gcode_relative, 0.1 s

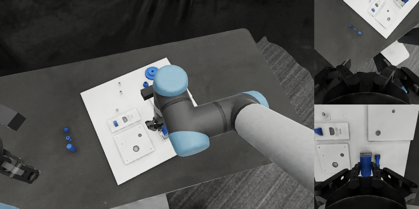R 399 -109 73, 0 0 -100, 19 -98 0, 31. L 323 247 299, -2 0 -100, -66 -75 1, 85. Camera 161 -8 774, 41 -13 -90, -28 -96 0

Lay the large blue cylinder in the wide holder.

T1 G91 G1 X0.1 Y0.1 Z-4.9 A0.0 B0.0 C0.0 S0.0
T2 G91 G1 X0.0 Y0.0 Z0.0 A0.0 B0.0 C0.0 S84.6
